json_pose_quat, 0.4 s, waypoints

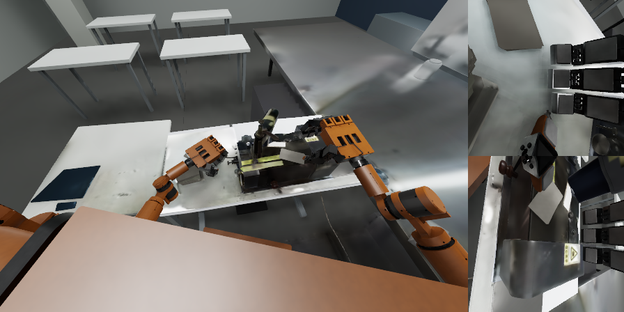R 555 -205 213, 1 24 -97, -91 40 9, 81, tips -131 -42 140, -185 -134 129, -161 -164 127, -136 -190 114. L 541 216 5, -2 8 -100, 99 15 -1, 18, tips -131 69 120, -117 89 114, -90 112 116, -67 136 107. Base. Head 12 51. Camera 84 11 739, 59 13 -79, 19 -98 -2
{"right": {"position": [0.555, -0.205, 0.213], "rotation": [0.070, -0.538, 0.834, 0.097], "gripper": 0.081, "thumb": [-0.131, -0.042, 0.140], "index": [-0.185, -0.134, 0.129], "middle": [-0.161, -0.164, 0.127], "ring": [-0.136, -0.190, 0.114]}, "left": {"position": [0.541, 0.216, 0.005], "rotation": [0.035, -0.651, -0.758, -0.025], "gripper": 0.018, "thumb": [-0.131, 0.069, 0.120], "index": [-0.117, 0.089, 0.114], "middle": [-0.090, 0.112, 0.116], "ring": [-0.067, 0.136, 0.107]}, "base": [0.000, 0.000, 0.000], "head": [0.201, 0.898]}

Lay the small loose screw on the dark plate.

{"right": {"position": [0.555, -0.204, 0.214], "rotation": [0.071, -0.538, 0.835, 0.093], "thumb": [-0.131, -0.043, 0.139], "ring": [-0.136, -0.189, 0.114]}, "left": {"position": [0.541, 0.218, 0.007], "rotation": [0.039, -0.650, -0.759, -0.030], "gripper": 0.017, "thumb": [-0.133, 0.069, 0.120], "middle": [-0.091, 0.112, 0.116]}, "head": [0.199, 0.899]}
